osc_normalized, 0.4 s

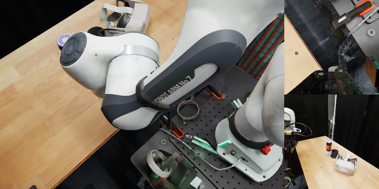R 245 212 146, -20 -31 -93, -86 51 1, 31. Camera 44 380 770, 35 -29 -89, -65 -76 0

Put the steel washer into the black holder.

[-0.167, -0.001, -0.195, 0.001, 0.002, 0.008, 0.29]
